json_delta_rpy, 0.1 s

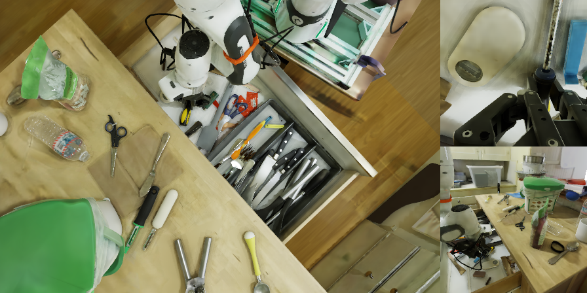R 404 -158 -176, 26 0 -96, -30 95 -8, 21. Camera 495 23 771, -3 -2 -100, -53 85 0

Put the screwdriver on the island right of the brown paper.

{"arm": {"grip": 0.00}}
